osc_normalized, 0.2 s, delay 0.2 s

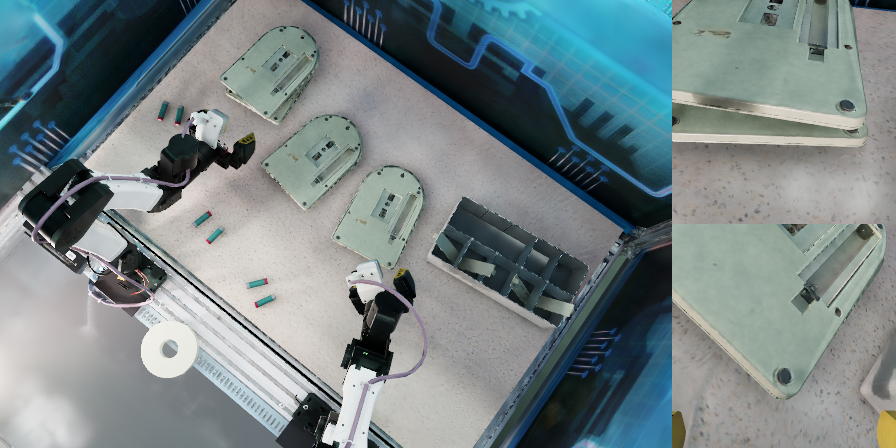R 320 -184 77, 70 33 -63, 68 -58 45, 72. L 383 293 85, 93 4 -36, 8 -99 8, 93. Camera 138 -195 1281, 17 13 -98, 62 -79 0

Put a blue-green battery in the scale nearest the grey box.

[-0.105, 0.126, -0.013, -0.101, 0.075, 0.198, -0.22, 0.000, 0.000, 0.000, 0.000, 0.000, 0.000, -1.00]
